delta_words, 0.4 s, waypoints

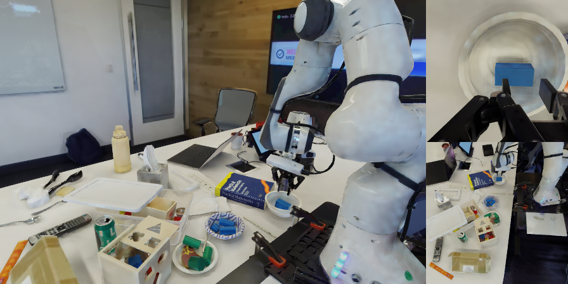R 318 546 920, -4 100 4, -78 -6 63, 39. Camera 651, 1 34 94, 100 -3 0

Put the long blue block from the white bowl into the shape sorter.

R right 7 down 69 away 8 tipleft 1 open 33
